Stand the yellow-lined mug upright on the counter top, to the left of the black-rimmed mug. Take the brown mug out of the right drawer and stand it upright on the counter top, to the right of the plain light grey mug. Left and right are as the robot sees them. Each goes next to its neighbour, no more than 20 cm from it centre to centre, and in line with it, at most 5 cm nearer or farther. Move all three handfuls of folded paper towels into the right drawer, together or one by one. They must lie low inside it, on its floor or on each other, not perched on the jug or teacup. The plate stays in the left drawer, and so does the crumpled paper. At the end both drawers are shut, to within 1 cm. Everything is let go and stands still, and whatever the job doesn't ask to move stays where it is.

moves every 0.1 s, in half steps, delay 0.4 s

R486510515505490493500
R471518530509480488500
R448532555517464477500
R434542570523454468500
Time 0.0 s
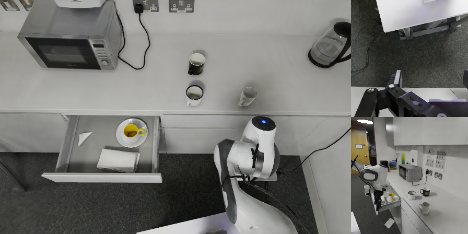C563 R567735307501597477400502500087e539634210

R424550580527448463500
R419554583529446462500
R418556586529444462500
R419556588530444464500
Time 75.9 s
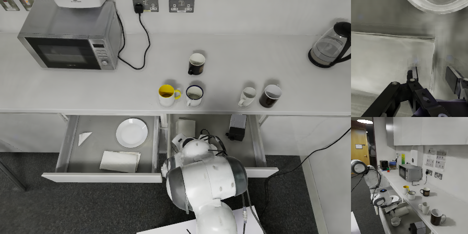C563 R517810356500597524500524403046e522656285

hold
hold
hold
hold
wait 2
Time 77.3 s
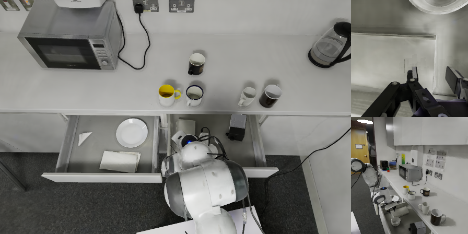C563 R516800357503597524494524403046e519650276

R373480488502560496500
R367494498503564494500
R357500508507568492500
R349506518507572489500
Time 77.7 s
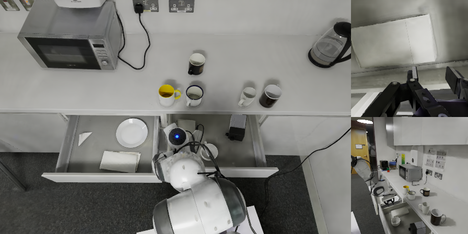C563 R502785354506597522471523407046e512643262

R342510522508574486500
R337512525508576486500
R333514527509578488500
R330516526507578489500
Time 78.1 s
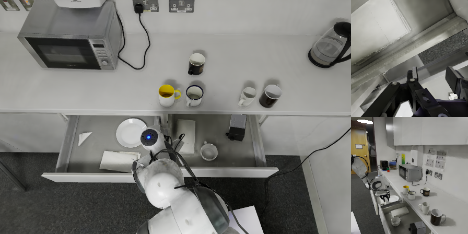C563 R479783348513598517441521422046e502644255

R325520524508578491500
R321524522508576491500
R320532520507574489500
R319538518506574490500
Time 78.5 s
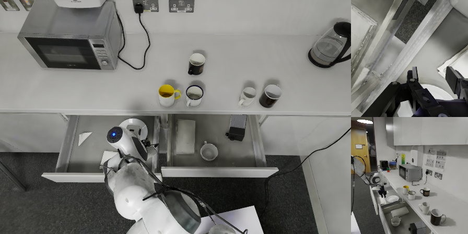C563 R455782345522597509416524452046e488652253

R328562518506564490500
R339586521505554493500
R366618524505536493500
R388642525503522494500
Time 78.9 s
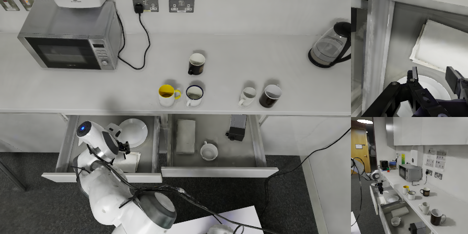C563 R429781343526596500404526489046e476666255

R412644523504510495500
R427636521502504496500
R449598520
R466564517
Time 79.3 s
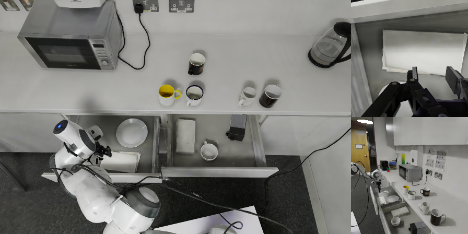C563 R408790342528596495405528511046e467685261

R479540516
R485526511
R491524508
R493528504
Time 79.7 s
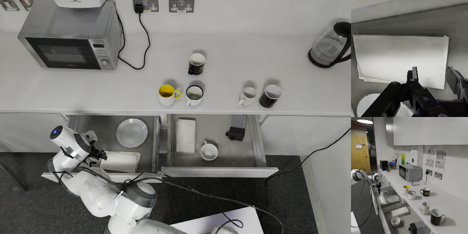C563 R401803343530595496406530513046e465702267

R493528504
R493518504
R490506503
R491496501
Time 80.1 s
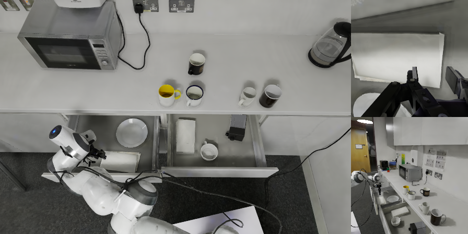C563 R400804344530595495406531513046e465707269

R493492500
R497492499
R502496499
R506498499
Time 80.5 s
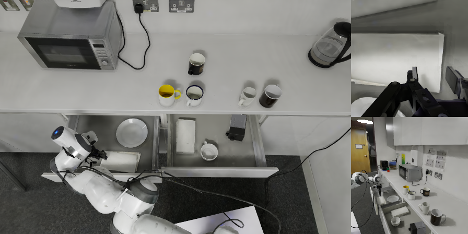C563 R400808344530595496406530513046e466710271

R506498499
R506498499
R505498497
R503498498
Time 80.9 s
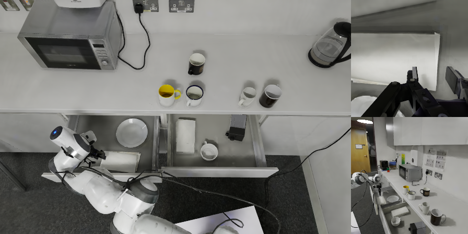C563 R399807344529595496405530513046e466710271

R503498498
R503498498
R503498498
hold
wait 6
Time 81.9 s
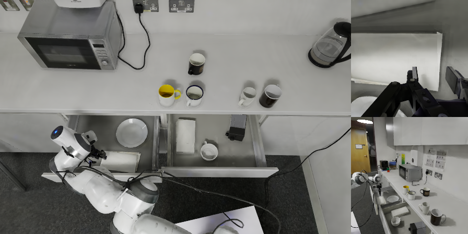C563 R400807344530595495406530514046e466710271

hold
R500502504
R499502505
R499522503
